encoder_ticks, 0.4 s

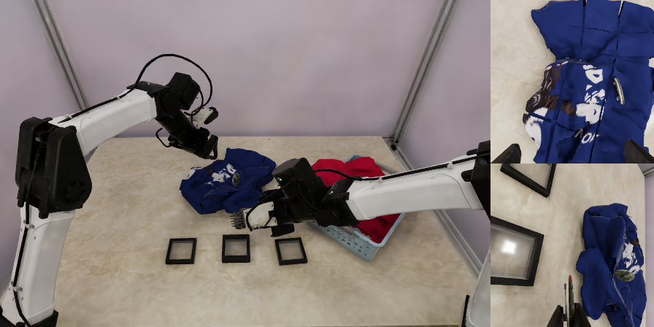R joints 52 103 61 1 -2 -62, 285 -11 97, 42 62 -66, 74 18 64, 7. L joints -27 127 121 -56 8 4, 470 133 155, 36 -32 -88, -57 -82 7, 78. Camera -174 15 648, 77 0 -64, 0 -100 0
2642,3222,2739,2055,2023,1348,7,1741,3493,3421,1411,2134,2097,78

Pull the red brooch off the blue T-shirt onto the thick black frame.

2733,3238,2670,2184,2133,1188,0,1740,3504,3429,1408,2133,2095,78
